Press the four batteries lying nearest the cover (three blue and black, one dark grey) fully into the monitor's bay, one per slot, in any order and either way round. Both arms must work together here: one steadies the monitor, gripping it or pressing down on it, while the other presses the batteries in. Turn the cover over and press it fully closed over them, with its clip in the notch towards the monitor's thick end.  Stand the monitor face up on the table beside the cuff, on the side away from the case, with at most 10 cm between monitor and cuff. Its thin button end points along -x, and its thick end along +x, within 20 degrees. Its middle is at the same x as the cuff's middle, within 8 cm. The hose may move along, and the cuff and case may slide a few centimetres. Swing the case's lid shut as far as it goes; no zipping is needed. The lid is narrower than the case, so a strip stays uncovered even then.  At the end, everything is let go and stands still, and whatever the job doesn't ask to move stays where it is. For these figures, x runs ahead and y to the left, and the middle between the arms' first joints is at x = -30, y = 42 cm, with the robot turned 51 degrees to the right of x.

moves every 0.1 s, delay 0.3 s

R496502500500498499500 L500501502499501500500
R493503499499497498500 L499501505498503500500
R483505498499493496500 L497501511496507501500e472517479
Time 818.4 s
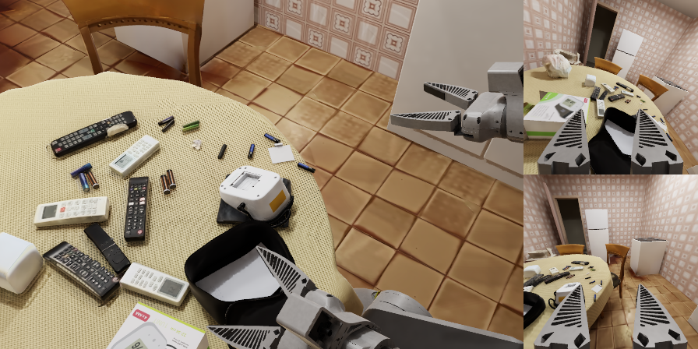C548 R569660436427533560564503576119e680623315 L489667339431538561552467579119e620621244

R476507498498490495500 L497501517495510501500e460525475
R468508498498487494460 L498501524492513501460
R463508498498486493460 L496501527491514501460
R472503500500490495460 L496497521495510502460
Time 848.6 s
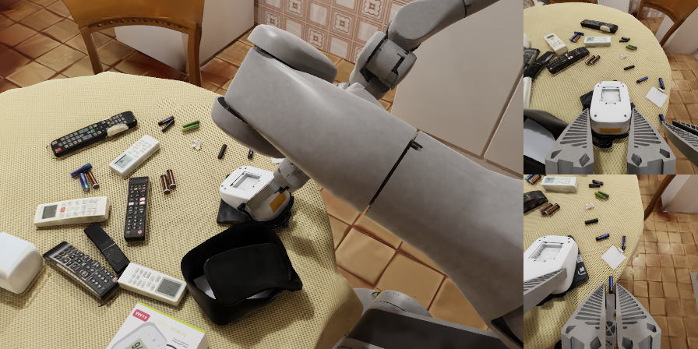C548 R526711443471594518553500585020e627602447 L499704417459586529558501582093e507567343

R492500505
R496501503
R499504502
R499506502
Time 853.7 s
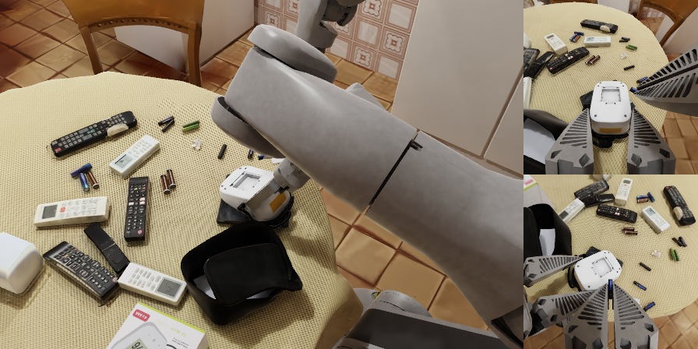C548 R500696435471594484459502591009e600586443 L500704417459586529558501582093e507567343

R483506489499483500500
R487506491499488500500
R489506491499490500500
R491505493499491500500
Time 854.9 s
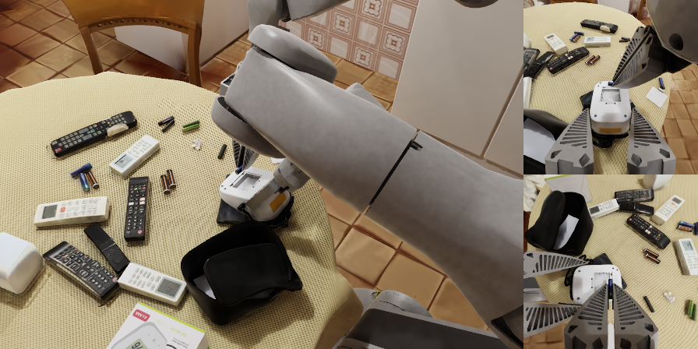C548 R487699429482594472422504562009e582597430 L500704417459586529558501582093e507567343

R497501495
R498501496
R498500496
R499500496
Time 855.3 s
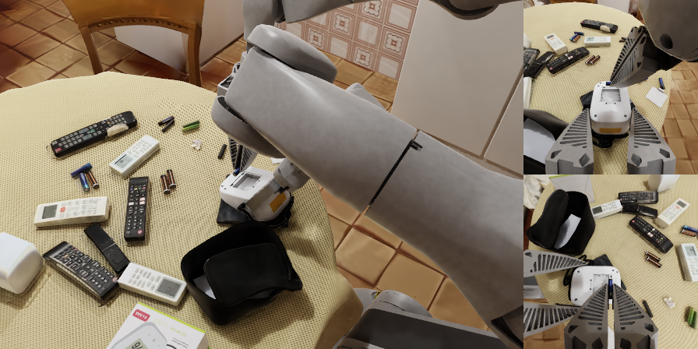C548 R486700428483594471419504559009e580600427 L500704417459586529558501582093e507567343

R499500497
hold
hold
hold
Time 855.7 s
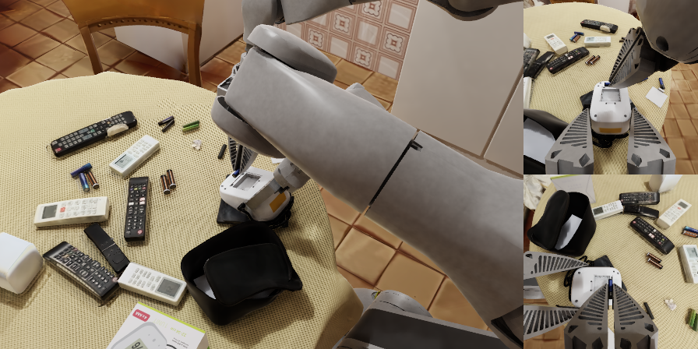C548 R486700427483594470419504558009e580600426 L500704417459586529558501582093e507567343

hold
R501503499
R502506499
R503509499
R504511499
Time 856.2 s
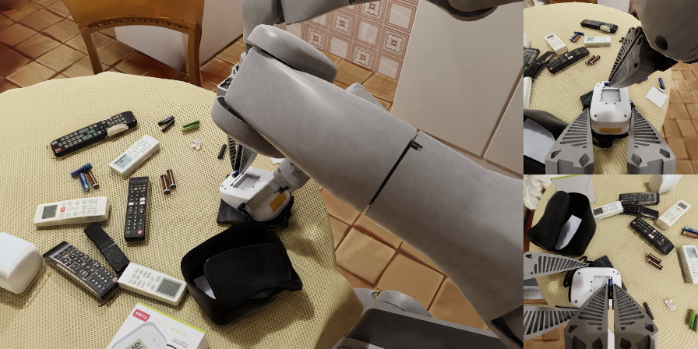C548 R486700427483594470419504558009e580600426 L500704417459586529558501582093e507567343

R504510500
R504507501
R503504502501501499507
R503502502501501499507
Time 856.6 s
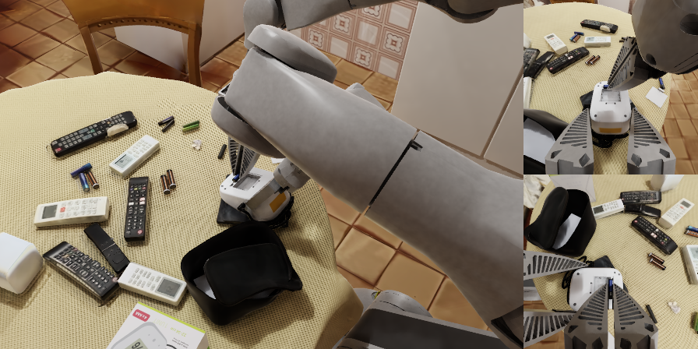C548 R486703426482594470419503558009e580601427 L500704417459586529558501582093e507567343

R502501503501501500505
R501499504
R501498504
R501498504
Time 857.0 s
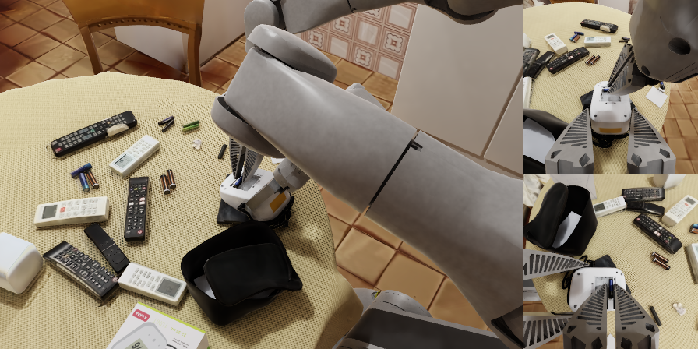C548 R487705425483594470419504558014e580601427 L500704417459586529558501582093e507567343

R501499502
Re498501498
R499495502e497499498
R500491505
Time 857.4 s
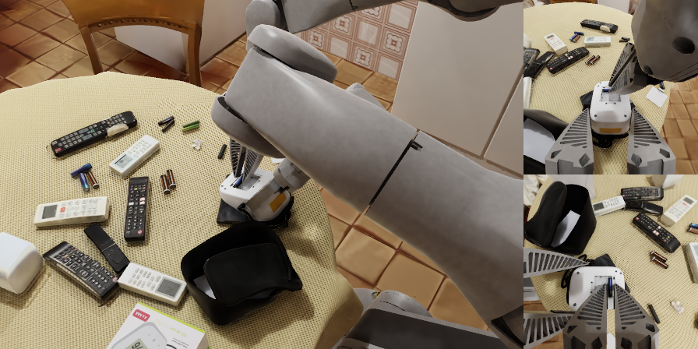C548 R487704426482594471419503559014e581601428 L500704417459586529558501582093e507567343

R500490507
R500490508
R501494506
R500497503
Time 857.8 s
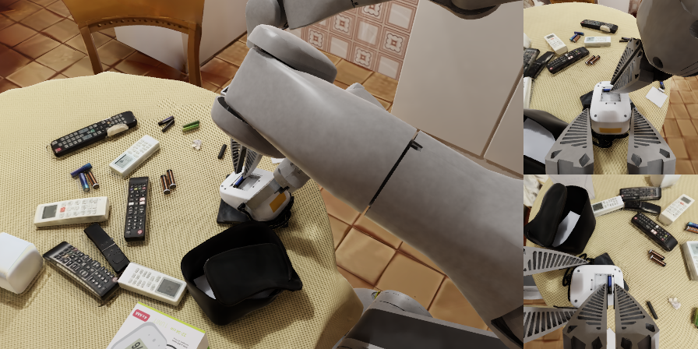C548 R487702428483594471420503559014e581600428 L500704417459586529558501582093e507567343

hold
hold
hold
R497500495497499501500
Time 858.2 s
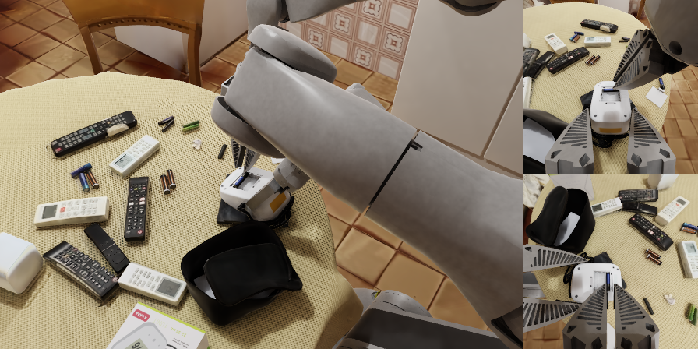C548 R488701430482594471420503559014e582599428 L500704417459586529558501582093e507567343

R495501491495499503500
R494505485493500504486
R494506484493501505486
R496505490495501503500
R500506493497500501500
R500508493
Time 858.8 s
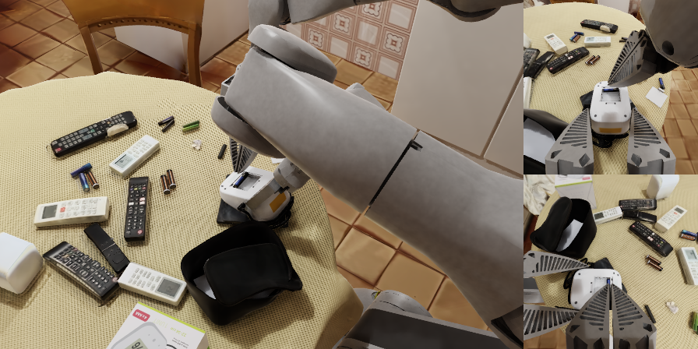C548 R485700426478591465419504559001e582602428 L500704417459586529558501582093e507567343

R500508493
R500507494
R500507495
R501507495
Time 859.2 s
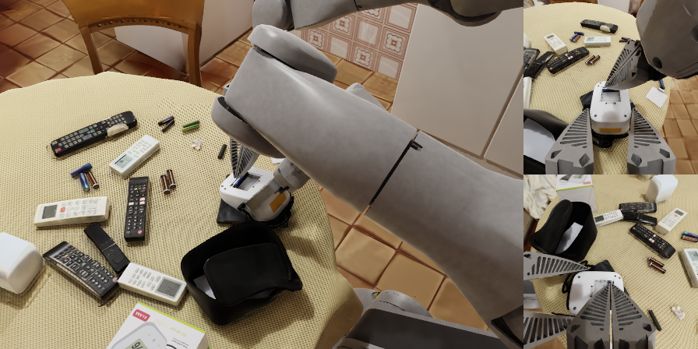C548 R485703425477590462419504559000e583604428 L500704417459586529558501582093e507567343

R501507496
R502507496
R502506497
R502507497
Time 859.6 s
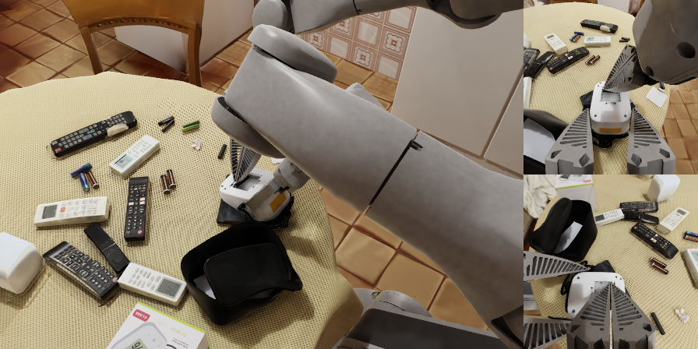C548 R485704424477589462419504559000e583605428 L500704417459586529558501582093e507567343

R502506497
R502506498
R502505498
R502505498
